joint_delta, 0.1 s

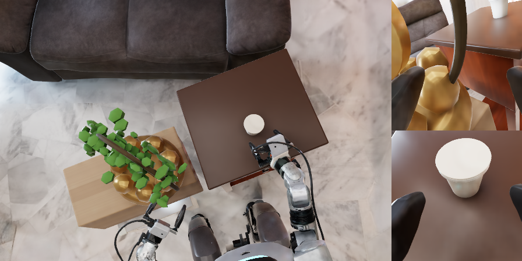R joints -4 -5 -10 -24 1 53 19, 339 -170 819, 88 13 -46, 14 -99 -2, 78. L joints 10 32 -6 32 -21 -53 -46, 242 164 790, 74 -67 -6, -65 -70 -29, 78. Camera 135 14 1859, 27 1 -96, -29 -95 -9

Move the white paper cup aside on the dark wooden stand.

R489499500502498504496500 L492511501496480510484500
